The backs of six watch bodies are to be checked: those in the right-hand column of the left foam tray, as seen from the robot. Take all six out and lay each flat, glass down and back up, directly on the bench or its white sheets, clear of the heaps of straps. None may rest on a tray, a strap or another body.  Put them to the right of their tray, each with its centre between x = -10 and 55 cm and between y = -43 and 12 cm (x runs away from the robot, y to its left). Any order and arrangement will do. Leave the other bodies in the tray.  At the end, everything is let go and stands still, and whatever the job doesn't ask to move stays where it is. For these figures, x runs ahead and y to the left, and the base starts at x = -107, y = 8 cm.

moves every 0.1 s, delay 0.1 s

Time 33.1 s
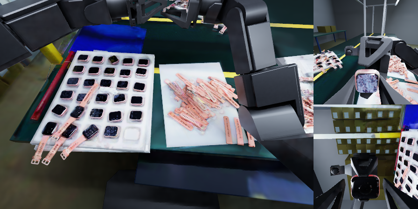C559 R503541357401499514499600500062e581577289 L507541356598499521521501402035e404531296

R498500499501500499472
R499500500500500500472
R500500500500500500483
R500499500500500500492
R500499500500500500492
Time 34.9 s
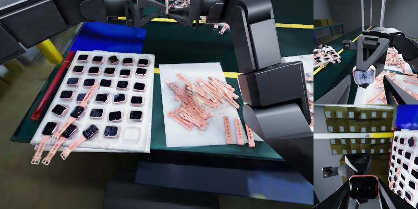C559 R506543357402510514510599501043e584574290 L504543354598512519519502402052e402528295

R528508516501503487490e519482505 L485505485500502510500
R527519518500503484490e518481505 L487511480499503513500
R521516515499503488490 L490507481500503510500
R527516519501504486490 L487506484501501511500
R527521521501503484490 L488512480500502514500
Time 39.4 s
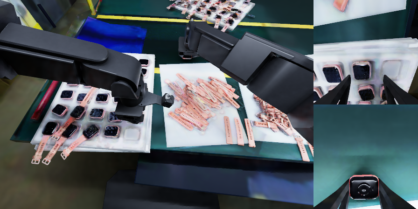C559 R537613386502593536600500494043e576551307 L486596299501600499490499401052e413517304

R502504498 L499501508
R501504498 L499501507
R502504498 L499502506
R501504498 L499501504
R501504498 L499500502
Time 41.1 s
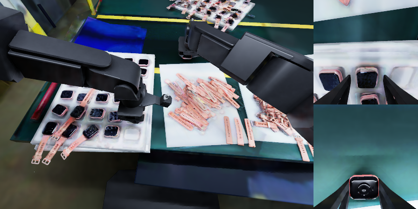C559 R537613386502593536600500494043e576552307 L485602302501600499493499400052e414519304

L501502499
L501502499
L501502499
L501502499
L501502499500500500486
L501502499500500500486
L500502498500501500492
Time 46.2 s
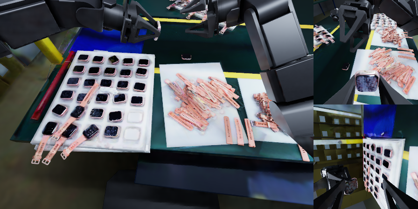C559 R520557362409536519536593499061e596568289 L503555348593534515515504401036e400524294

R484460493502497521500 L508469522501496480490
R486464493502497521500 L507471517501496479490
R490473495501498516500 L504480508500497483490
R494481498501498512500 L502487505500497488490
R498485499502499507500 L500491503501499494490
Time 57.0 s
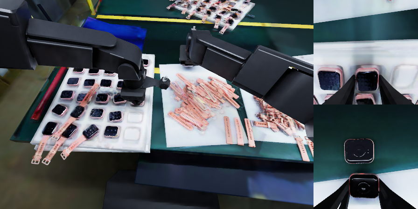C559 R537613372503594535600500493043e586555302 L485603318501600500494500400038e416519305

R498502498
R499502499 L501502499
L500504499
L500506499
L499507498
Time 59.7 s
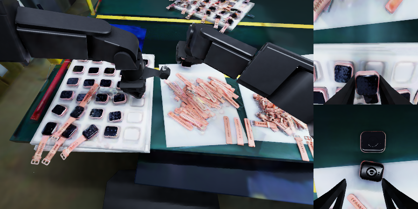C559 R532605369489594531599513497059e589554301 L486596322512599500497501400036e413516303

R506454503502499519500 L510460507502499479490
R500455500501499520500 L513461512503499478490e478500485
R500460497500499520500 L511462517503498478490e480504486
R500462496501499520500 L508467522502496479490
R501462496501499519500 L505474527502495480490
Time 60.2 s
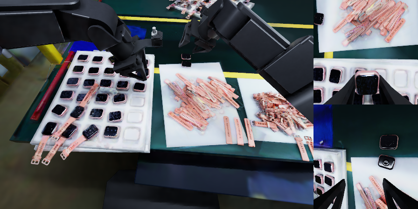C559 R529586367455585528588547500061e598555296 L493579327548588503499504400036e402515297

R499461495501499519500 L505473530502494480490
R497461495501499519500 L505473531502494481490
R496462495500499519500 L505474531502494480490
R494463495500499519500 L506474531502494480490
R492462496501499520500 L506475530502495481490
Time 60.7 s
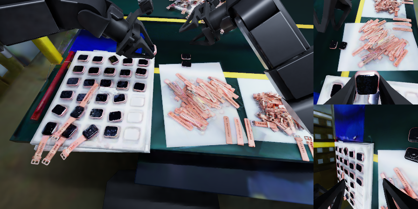C559 R525571363427565523567575501061e601561292 L499567339576565508506505400036e400519295

R488461495501498521500 L507473529502495480490
R487462495501498520500 L509472528502495480490e504518501
R489462496501498520500 L511472525502496480490e506520503
R489462496500498520500 L511469523502496479490
R489463497500499520500 L509467521502496480490
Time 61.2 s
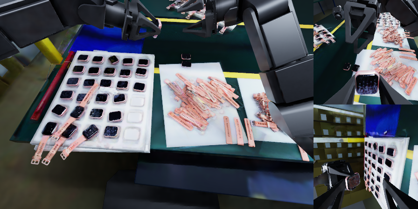C559 R518555360408535518535593501061e595568289 L503555351593534515515503401036e401526295

R490465498500499520500 L507468516502496480490
R493469498500498520500 L505470511502496480490
R497477500500499515500 L502480506502497484490
R500485502500500511500 L501485504502498488490
R503492503500500506500 L500490503501499494490
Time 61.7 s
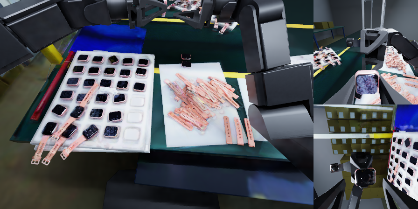C559 R512542357401504513504600501061e586575288 L507543355598503520520501402036e404532296

R504496504 L499493503
R505496503 L498494503
R505494503 L498493503e499504498
R505494502 L498493502
R505494502 L498493502
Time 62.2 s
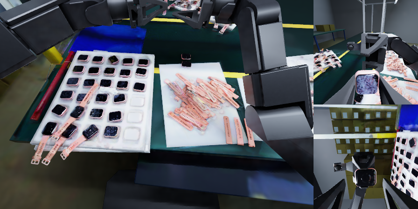C559 R512542358401501513501600500061e585576288 L507542356598500520520501402036e404534296

R504495502 L499497501
R502497501 L499498501
R501496501 L499498501
R501497501
R501497501
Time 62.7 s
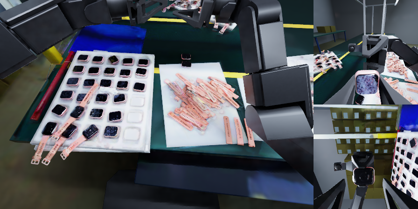C559 R512541358401500513500600500061e585576288 L507540356598499521521501402036e404535296

hold
hold
hold
R490501498
R479502495
R475502493
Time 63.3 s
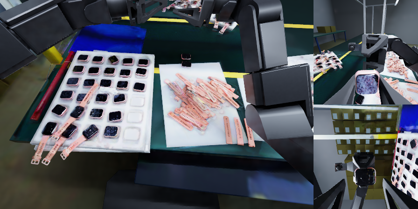C559 R512541359401500515500600500061e584576288 L507540356598499521521501402036e404535296

R473500491
R481502493
R488503495
R493504496
R494504496
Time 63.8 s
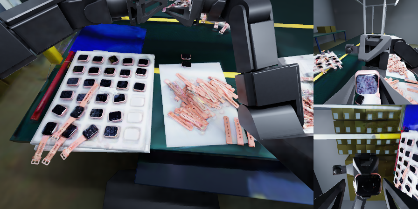C559 R505540358401499514499600501061e580577289 L507540356598499521521501402036e404535296

R494504496
R494504496
R494504496
R496503497
R498502499500500500472
R499501499500500500472
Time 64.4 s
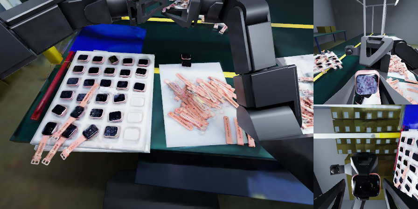C559 R504541357401499514500600500056e580577289 L507540356598499521521501402036e404535296

R500501499500500500484
R500498499501500500492
R500498499501500500492
R500498499500500500492
L500501500499500500515
R500498499 L500500500499500500515
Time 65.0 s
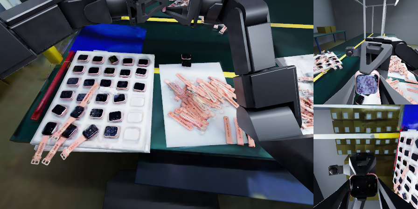C559 R504541357401500514500600500043e580578288 L507540356598499521521501402037e404535296

L500500500500500500511
hold
hold
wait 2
R505501503500500497490 L496500499500500504500
R510502504501501495490 L492501498500501508500
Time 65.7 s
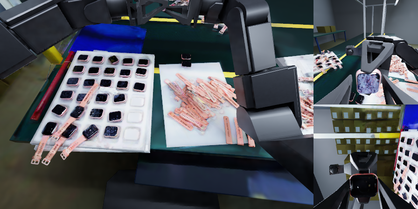C559 R504541356401500514500600501043e581577289 L507541356598500521521501402048e404534295

R523506508502502488490 L484502493500503512500
R536510513502503482490 L476501491501503516500
R530506512502504487490 L479499494502501511500
R526510512501503487490 L485502488501503511500
R524518512500502484490 L488511480500506516500
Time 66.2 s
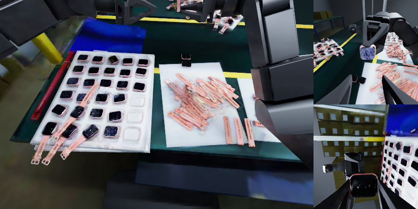C559 R514544359403518517519598503043e590570290 L499545356596521519519503402048e400528294

R521514511500502487490 L493505482501505511500
R528513514501504487490 L493503481502505510500
R527520515501503484490 L496511475501507515500
R521517512500502488490 L499506477501506511500
R524517513500503487490 L499506477501506511500
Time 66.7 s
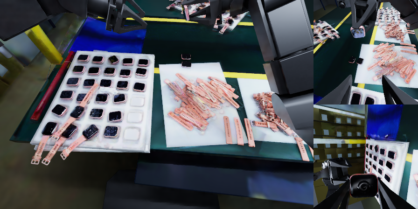C559 R522552364410540520541591503043e597563292 L493553352589544515515505401048e397523292

R526523514501503483490 L498513475501507515500
R522517511501503488490 L501509477501507510500e497496498
R523518512500503488490e515481501 L502509478501507511500e499498499
R524524513501503484490e514478503 L500515477501506515500
R523518512500503486490 L504509478501506510500
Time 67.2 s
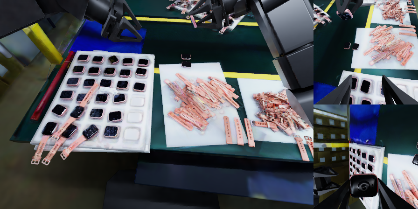C559 R530562369422558523561579504043e602557293 L489561347577563511509506401048e397520292

R523519512500504487490 L506512477501508511500
R523525514502503484490 L503516478501508515500
R518520509500502488490 L505510480501507510500
R522521510500504487490 L509510479501508510500
R525524514502504483490 L508516479501508515500
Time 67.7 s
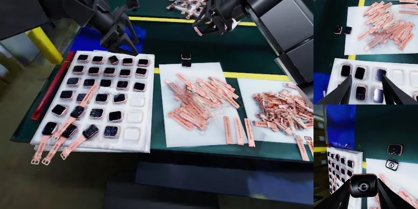C559 R538573374438574526577563503043e604551295 L486570343562578508504506400048e398519293

R520519510500503488490 L510511480501507511500
R519521509500503488490 L511512479500508511500
R521525512502503484490 L506517480500508515500
R516520509500503489490 L509512481500508510500
R515522508500503488490 L509512481500508511500
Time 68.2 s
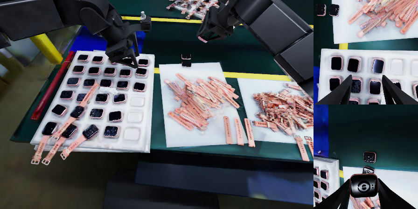C559 R546584379459586531590543500043e603548297 L485580339542591503498505400048e403518297

R516527511501503484490e491493508 L505517483501507515500
R508522507500501489490 L509512483501508511500e513502509
R507521505500502489490 L510511483500508509500
R512521507501503487490 L507513485500506510500
R509524505500502488490 L509516484499507510500
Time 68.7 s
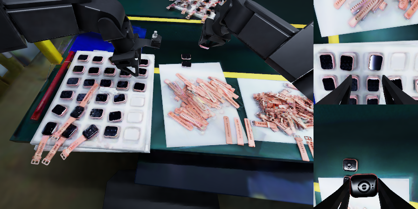C559 R552595382480592533597523497042e600547300 L485587337522598503493504400048e409518302

R504514503500501493490 L508512485498506506500
R504511502500501494490 L504510489499504505500
R506512503501502493490 L501510493499503506500
R504514502500501494490 L503511492499504506500
R501511501500500495490 L504509494500503505500
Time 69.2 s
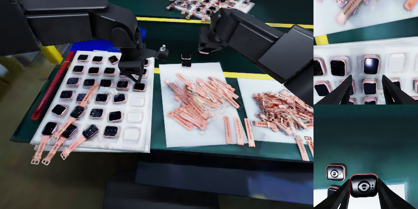C559 R554603384492594535599510495042e595547302 L486592334510599500487502401048e415519305

R504509501500501495490 L500509497500501505500
R504509500500501495490 L499508497499501504500
R503509501500501495490 L500508498499502504500
R502510501500501496490 L499508499500501504500e510494505
R502508500500501497490 L500507499500500504500e509493504
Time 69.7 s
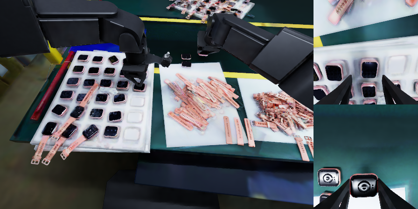C559 R554606384499594535600503495042e593547303 L487595333504600499485500401048e418519307

R503506499 L498502500500501503500
R504505499 L501496503
R503504499 L500496503
R503504499 L500496503
R503504499 L500496502
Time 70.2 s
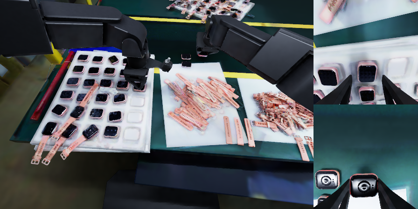C559 R554607385501594535600501494042e592548303 L487598332501600499485499401048e420519307

R503503499 L500497502
R502503499
hold
hold
hold
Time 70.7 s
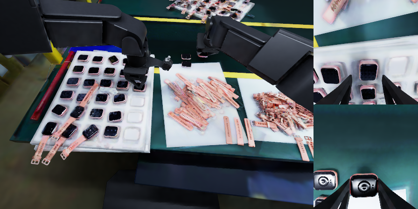C559 R554608384501594535600501494043e592548303 L487597333501600499485500401048e420518308

hold
R500503500 L498507500
R500506500 L496513500
R500507499 L494516500500499501500
R498508499 L496516497
R498508500 L497515496
R499507500 L498511497
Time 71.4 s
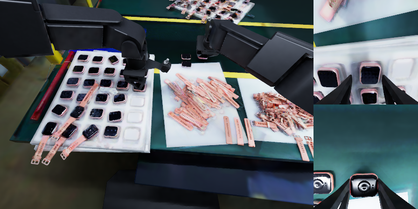C559 R555611384502593535600500494043e591549303 L486600333501600500485500401048e421520307

R499505500 L499509497
R499503500 L499509497
R499502500 L499509497
R499502500 L500509497
R499502500 L500507497
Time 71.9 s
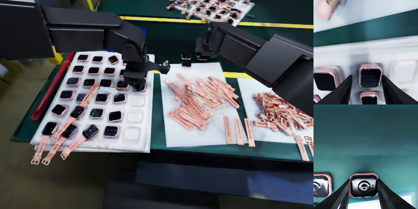C559 R555612384502593536600500494043e590550303 L485602334501600500486500401048e421521307

R499502499 L500506497
R499502499 L499506497
L499506497
R499502499 L500504497
L500502498
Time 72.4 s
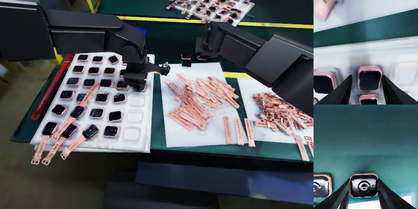C559 R555612385502593536600500494043e590550303 L485603333501600500486500401048e421522307

L500502498500500500490
L500502498500500500490
L500502498500500500494
hold
hold
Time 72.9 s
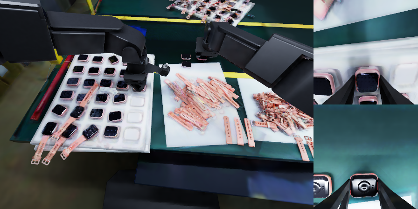C559 R555612385502593536600500494043e590550303 L485604333500600500486500401038e421522307

hold
L500501499
L500502499
L501504498
L500505498
L500505498
L500505498
L500505498
L500505498
L500505498
R499502499 L500505498
L500505498
L500505498
R499501499499500500515 L500505498499500500488
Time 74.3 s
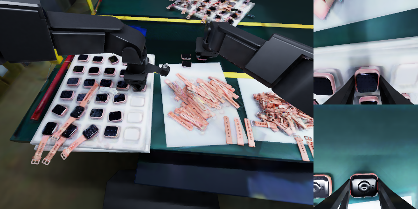C559 R555612385502593536600500494043e590550303 L485604333501600500486500401037e421522307

R499501499499500500515 L500505498499500500488
R499501500500500500512 L500505498499500500491
R497501499 L500505498499500500491
R496501499 L500505498499500500491
R497501498 L500505498
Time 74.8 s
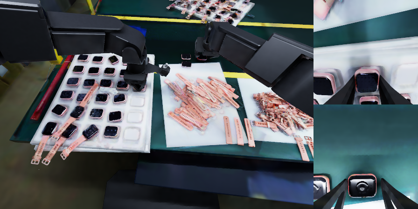C559 R556613385503594535600500493055e590550303 L485604333500600501486501401036e420522307

R497501499 L500505498
R496495499 L500501498
R497491498 L500497498
R495476498500498503500 L501485499499499497490
R494461498501498506500 L503473500499499494490
R494452499502498513507 L505463505502499487490
R495448499502498518507 L507456508503498480490
R493451496502498520500 L507459506502498479490
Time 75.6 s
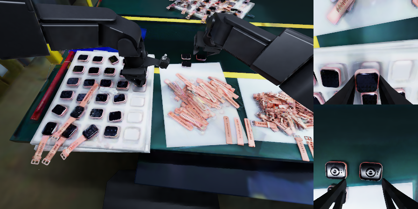C559 R551603381490594532599512495060e594548302 L487597335512599499490501401036e417520306

R487455492501497521500 L510462505502498479490
R483458489501496520500 L513462506502499478490
R483463486501497520500 L513462506502499478490
R482467484500497520500 L512465509502497479490e484508489
R482466483500497520500 L511468510501497479490e487512490
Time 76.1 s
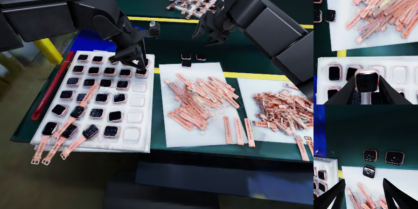C559 R542585376456585529588547499062e603549297 L491580340547588504496507400036e407519300

R481465484501497520500 L511472512500497479490
R481465484501497520500 L509472518501495480490
R481467484500497519500 L506471525501493480490
R479466485501497520500 L504472524500493480490
R478465485501497520500 L504473524500493480490
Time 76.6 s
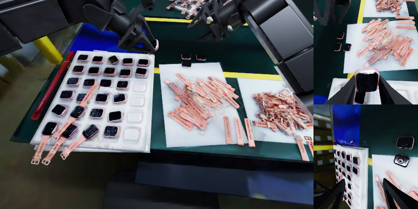C559 R532571368428565524567575501062e604556292 L500567344576565507502508400036e403524297

R475465485500497520500 L506473523500494480490
R474463486501497520500 L507472521501494480490
R476462487501497521500 L507471521501494480490
R479462488501497521500 L509470516501495480490
R480462490501497520500 L509469516500495480490e505520499
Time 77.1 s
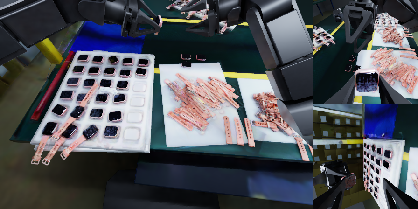C559 R521556362408535519536593501062e599565289 L503553352593534513512506401036e403530296

R483463492501497520500 L507471512500495480490e504523498
R486465494501497521500e473519499 L505473511500495478490
R492476496500498516500e476517497 L502482506501497484490
R494483497500498513500 L501487505501497488490
R500489498501499507500 L500491504500498493490
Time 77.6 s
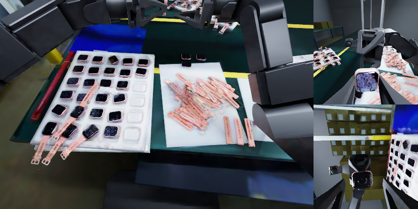C559 R513543359401505515505600501062e588574288 L507542355598504519519502402036e404539295

R503494500 L501495502
R503497500 L501494502
R503496500 L501494502
R503496500 L500494502
R503496500 L500494502
R502496499 L500495502
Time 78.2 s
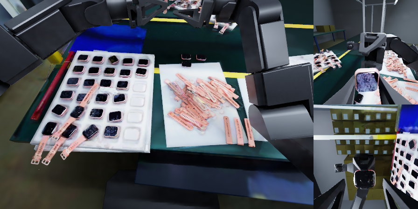C559 R512542359401501515501600501062e587575288 L507542355598500520520501402036e405540294

R502497499 L500497502
R501497499 L499498502
R500498500 L499499502
L499500502
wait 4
R490500496
R479500491
R475498489
